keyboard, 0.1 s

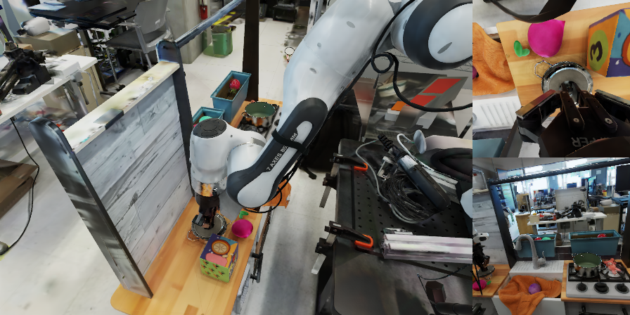R -73 670 471, -6 100 2, -43 -1 -90, 18. Camera 883, 0 66 75, 100 -1 0

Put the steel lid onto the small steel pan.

> f2 x18
